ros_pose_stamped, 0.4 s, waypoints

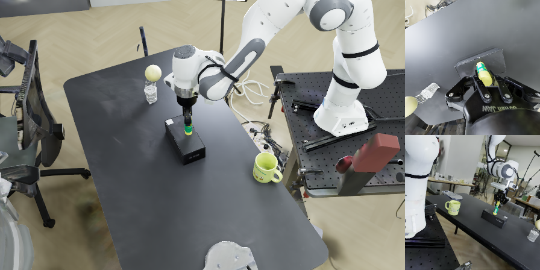R 613 24 155, 0 -1 -100, 1 100 -1, 32. Camera 621 921 1206, -5 -61 -79, -100 7 0
pose: {position: {x: 0.6131, y: 0.0243, z: 0.1549}, orientation: {x: 0.005, y: 1.000, z: -0.004, w: 0.001}}
gripper: {position: 0.0319}

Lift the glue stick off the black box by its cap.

pose: {position: {x: 0.6097, y: 0.0249, z: 0.1549}, orientation: {x: 0.005, y: 1.000, z: 0.000, w: 0.001}}
gripper: {position: 0.0000}
